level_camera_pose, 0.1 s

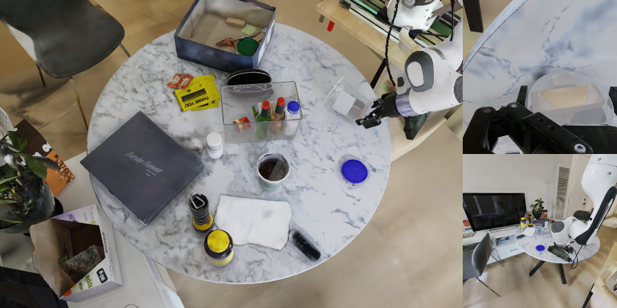R 460 1060 691, -42 85 32, -62 -1 -78, 88. Camera 1094, 0 89 45, 100 0 0
R615765423458585532438499422088

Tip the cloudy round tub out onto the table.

R616766423461587531438500422088
